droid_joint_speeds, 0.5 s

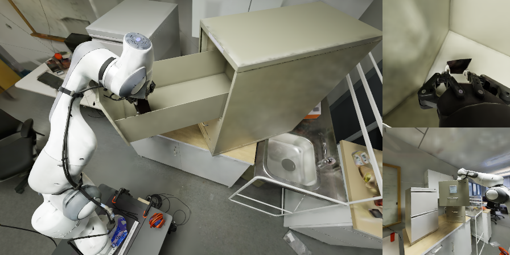R joints -22 7 10 -58 21 70 111, 552 -16 672, 13 35 -93, 91 -42 -3, 50. Camera 158 -443 1224, 51 21 -83, 38 -92 0

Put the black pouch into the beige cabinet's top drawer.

[0.01, -0.01, 0.00, -0.04, -0.01, 0.02, 0.00, 0.12]
